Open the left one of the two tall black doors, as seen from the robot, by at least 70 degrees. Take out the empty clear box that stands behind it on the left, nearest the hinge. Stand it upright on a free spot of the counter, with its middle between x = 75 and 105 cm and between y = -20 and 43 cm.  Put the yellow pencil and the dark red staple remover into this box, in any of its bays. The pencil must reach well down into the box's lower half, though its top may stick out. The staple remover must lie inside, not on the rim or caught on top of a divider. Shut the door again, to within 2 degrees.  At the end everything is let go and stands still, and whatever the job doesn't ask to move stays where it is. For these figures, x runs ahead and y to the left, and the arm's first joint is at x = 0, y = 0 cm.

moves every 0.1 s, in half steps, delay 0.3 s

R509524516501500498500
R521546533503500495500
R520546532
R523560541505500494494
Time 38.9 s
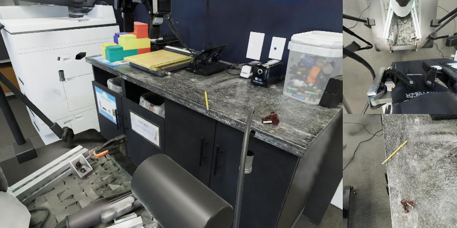C528 R484525373493600495436499577089e399436299

R527566548505500494494
R530574556506500494495
R522560546505502494500
R521564548506502494500
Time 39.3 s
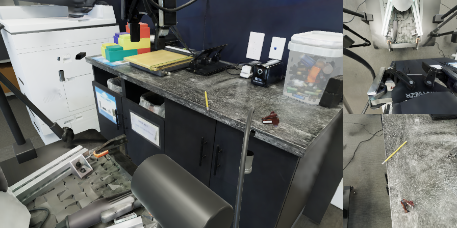C528 R487531377495600497435499576085e402435302

R524566551506502494500
R528572556508502493500
R520558546507504496500
R521562550507504496492
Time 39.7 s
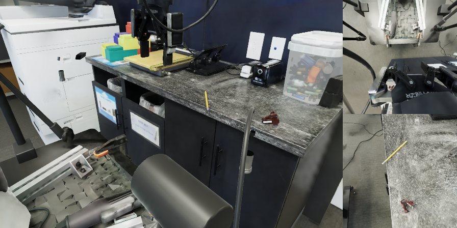C528 R491540383498600498434500575082e409433308

R525564553509504495492
R527570561508504493494
R521556550507504496500
R522560552507504496500
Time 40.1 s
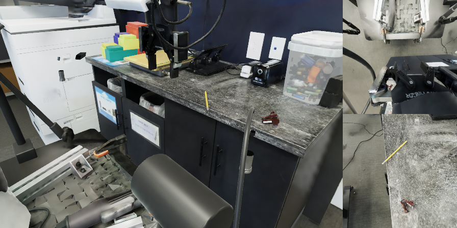C528 R495550389501600501433500574077e416432315

R528562556507502496500
R534568563508502493500
R526554553507502496500
R529560554506504494492
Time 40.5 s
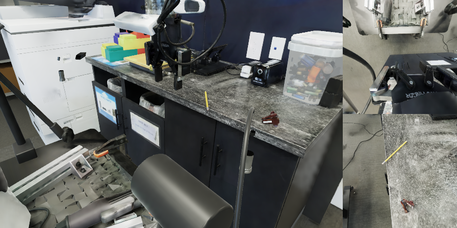C528 R498559395503600503433500574074e423432322

R532562557506504494492
R536568564506502492495
R530556551505502494500
R533560553505502494500
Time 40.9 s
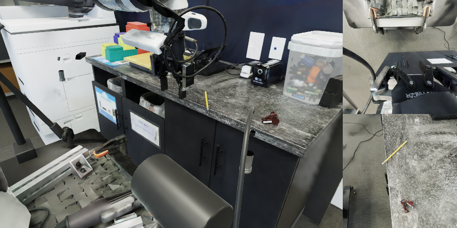C528 R501568401506600506433499574069e431434329

R536564556506502492500
R540570561507500489500
R532556551506500492500
R534562550504500493492
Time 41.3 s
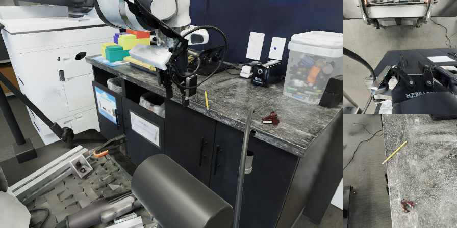C528 R505577408508599509433499574067e439438337

R537564553506502492492
R543570560506502492494
R535556548506502492500
R538560549506500492500
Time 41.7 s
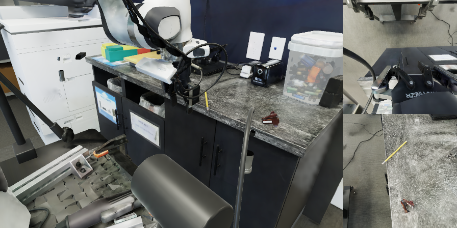C528 R508586414510599511432499574062e447443345

R539564553506500492500
R543570558505500490500
R535556548506502492500
R537562552506502492492
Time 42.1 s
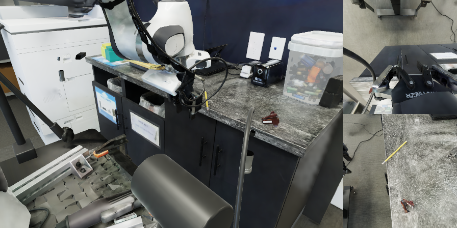C528 R512595421513598514432499573058e453449353

R539564553505500490492
R545570559507500489494
R538556549505500490500
R539560551506500492500
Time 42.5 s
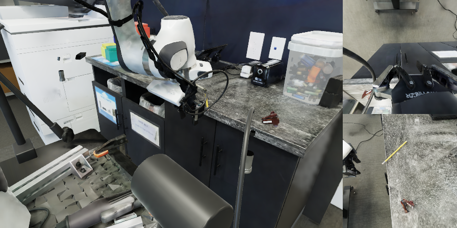C528 R516604427515598516432499573053e458457360

R538558549506500492500
R538554549508500491500
R535550546506502492500
R530540537506502492500
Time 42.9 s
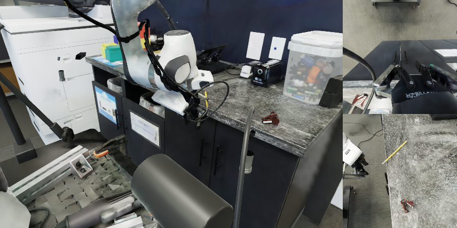C528 R520614433518597518431499573050e462466367

R527532534504502493494
R523524528504500493494
R520520525505500494500
R520516523505502494500
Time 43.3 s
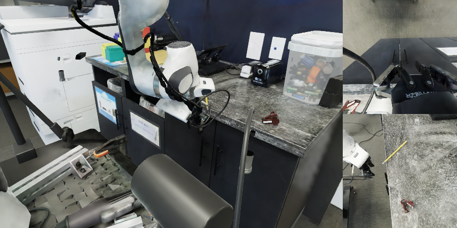C528 R523621438520596520431499572050e464474371

R518514519505502494500
R517514520505502494500
R516512518505502494500
R515512516
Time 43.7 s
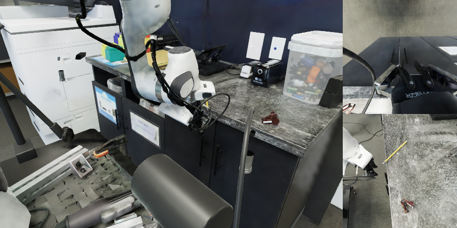C528 R525625441521596521431500572044e465479373

R512506513
R511502509
R509498508
R509496508
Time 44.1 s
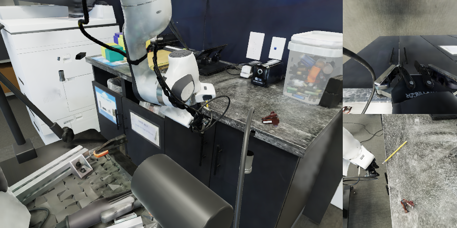C528 R526627443522595522431500572044e466481374

R508496506
R506496505
R503498503
hold
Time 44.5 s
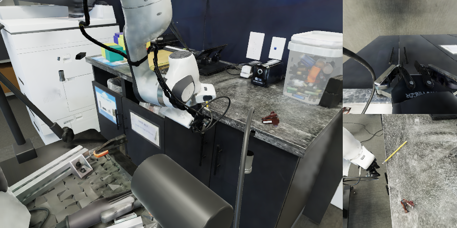C528 R526627443523595522431500572044e466482375

hold
hold
hold
R509516508497498503500
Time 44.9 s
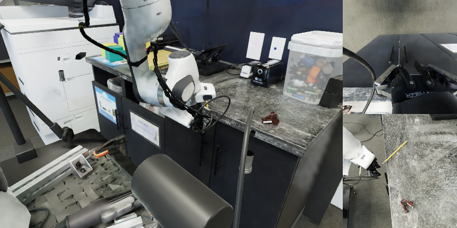C528 R527627444524594523432500573044e465482375

R518532518494498506500
R526548523492500509494
R527554525491500511494
R523548522493500511495
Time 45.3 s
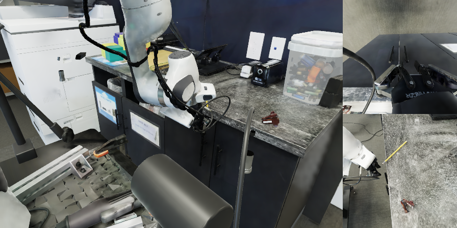C528 R527627445524594522431500573044e466483376

R518544519494500508500
R513538515496498507500
R508532512498498507500
R504524507498498507500
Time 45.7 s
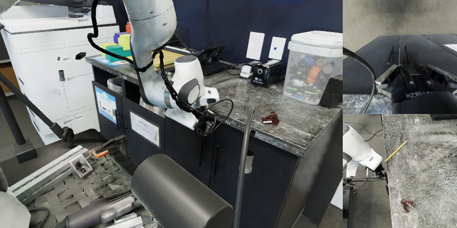C528 R531634447522596519432501573038e467490377

R504520505498498507495
R503518503498498507495
R501518504498498507500
R501520502497498505500
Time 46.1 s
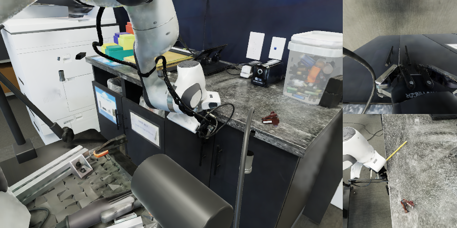C528 R532638449522596518432501573037e469495378

R499518502497498505500
R498514501497498505500
R498508501497498505500
R498504499497498505468
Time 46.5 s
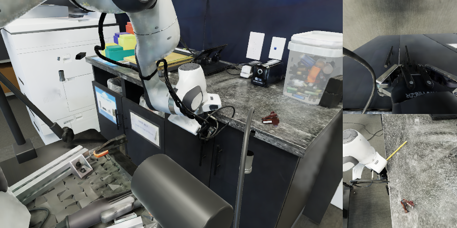C528 R533641450521596518432501573033e469498378

R496500499497498505468
R495500497497498505470
R495500497498498507480
R498500494497498505488
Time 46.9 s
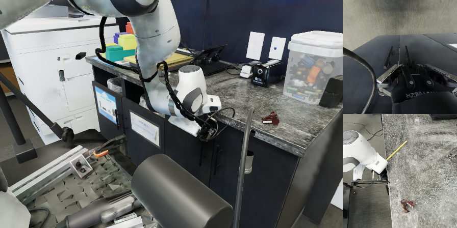C528 R534642450522596518432501573025e469500378

R498500494497498505488
R498500494499498504488
R500500494
R500500494
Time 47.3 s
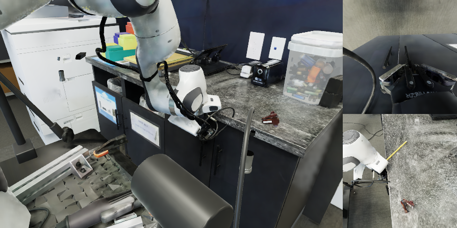C528 R533642450521596518432501573013e470500378

R500500494
R500500494
R500500494
R500500494
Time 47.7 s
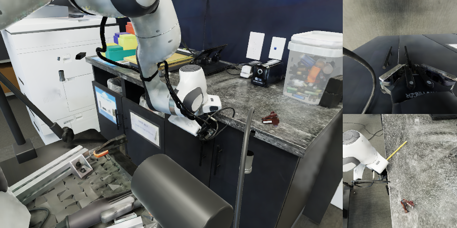C528 R533642451520596518432500573013e470500378

R500500494
R500500494
R500500494
R500500494
R500500494
R500500494
R480500481499508502490
R461500468499516502490
R434500453499530502490
R409500442499540502490
R407500441497538503490
R395500442497540503490
R385500445499542504490
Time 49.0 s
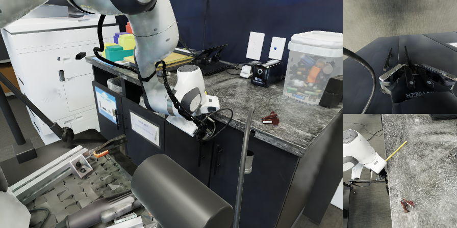C528 R531642449521596517437500577013e467498379

R393500451499538504490
R387500457501540504490
R380500461501542504490
R390500467501536504490
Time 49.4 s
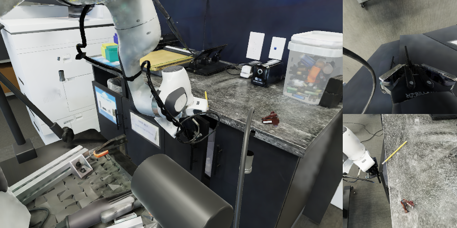C528 R521642443524596512452501588013e458493385

R394500474501534504490
R399500478501532504490
R423500486501522502490
R443500490501514502490
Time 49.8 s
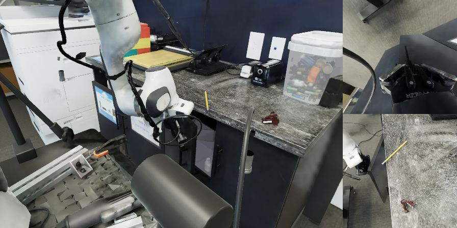C528 R509642439526596507469501595013e447490389

R460500493501508502517
R473500494501504504517
R477500494501504504517
R483498493501504502509
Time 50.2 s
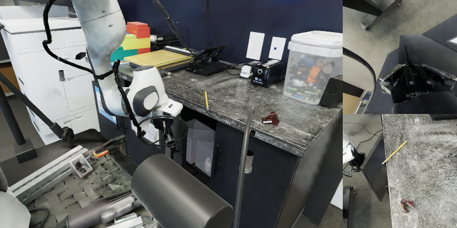C528 R501642437527596505478501598013e439489391

R491496492
R496494493
R499492496
R501492498
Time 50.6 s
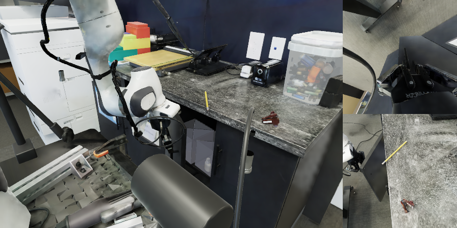C528 R498643437525597505479501598030e438489391

R502492499
R502492499
R502492499
R498466499
